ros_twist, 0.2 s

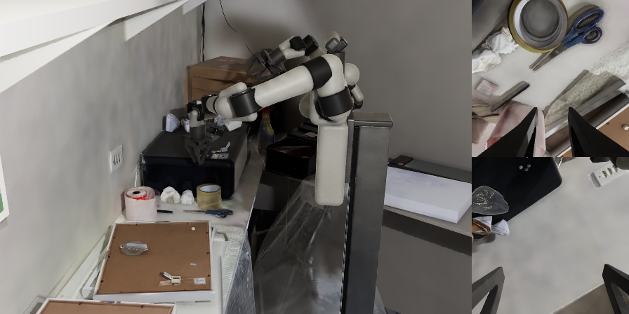R 279 -253 482, 78 4 -62, 29 86 43, 90. L 453 -51 205, 0 0 -100, -78 63 0, 27. Camera 31 1790 905, 14 -93 -34, -99 -15 0

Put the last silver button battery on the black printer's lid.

right_twist: {linear: {x: 0.000, y: 0.000, z: 0.000}, angular: {x: 0.00, y: 0.00, z: 0.00}}
right_gripper: {position: 0.090}
left_twist: {linear: {x: -0.024, y: 0.145, z: -0.033}, angular: {x: 0.01, y: 0.01, z: 0.11}}
left_gripper: {position: 0.028}
